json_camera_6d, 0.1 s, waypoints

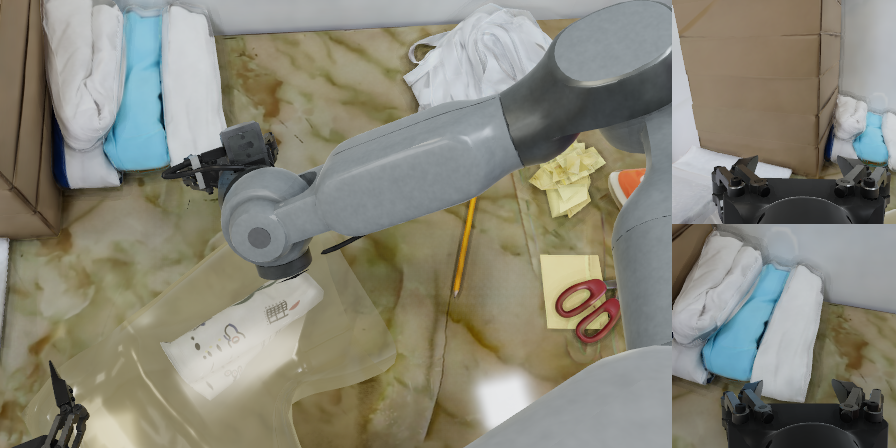R -154 -101 1065, -31 -31 90, 92 -35 20, 80. L -344 167 846, -38 -74 55, 92 -36 16, 89. Camera 1056, 0 -35 -94
{"right": {"position": [-0.154, -0.101, 1.065], "rotation": [-0.253, -0.887, -0.387, 0.917, -0.347, 0.196], "gripper": 0.080}, "left": {"position": [-0.344, 0.167, 0.846], "rotation": [-0.080, -0.567, -0.820, 0.920, -0.358, 0.158], "gripper": 0.089}}

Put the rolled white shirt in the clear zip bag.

{"right": {"position": [-0.173, -0.093, 1.071], "rotation": [-0.124, -0.923, -0.365, 0.973, -0.186, 0.137], "gripper": 0.081}, "left": {"position": [-0.344, 0.167, 0.846], "rotation": [-0.080, -0.567, -0.820, 0.920, -0.358, 0.158], "gripper": 0.089}}
